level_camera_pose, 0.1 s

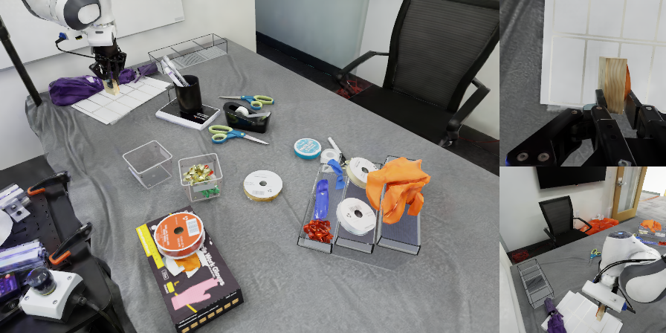R -483 524 1025, -15 99 8, 52 1 85, 24. Camera 631, -3 67 74, 100 4 0
R379631506485599508552501585024

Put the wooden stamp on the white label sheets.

R380639510485599508553501584000
